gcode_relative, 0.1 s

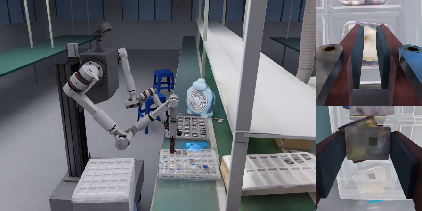R 488 -280 45, 0 1 -100, 5 -100 -1, 38. L 464 0 22, 41 -2 -91, -5 -100 0, 11. Camera 559 -1774 866, -10 93 -34, 99 10 0

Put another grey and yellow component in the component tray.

T1 G91 G1 X0.0 Y0.0 Z0.0 A0.0 B0.0 C0.0 S48.3
T2 G91 G1 X-0.4 Y0.5 Z5.2 A0.2 B-0.1 C0.3 S10.8
